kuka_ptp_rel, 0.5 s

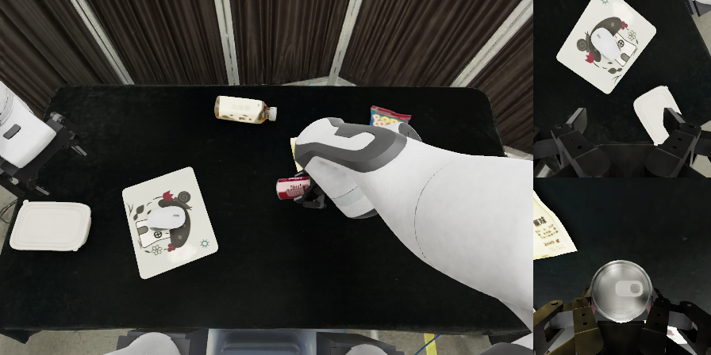R joints 7 4 9 -148 59 150 8, 425 -81 96, 5 47 -88, -100 1 -5, 51. L joints 0 -31 16 -145 11 113 83, 357 377 306, -3 2 -100, -88 48 3, 85. Camera 148 -11 845, 37 2 -93, 5 -100 0

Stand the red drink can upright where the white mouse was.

R: PTP_REL {A1 -3.80, A2 -5.38, A3 0.35, A4 -4.80, A5 -29.48, A6 2.36, A7 20.37}
R: GRIP(10.6)
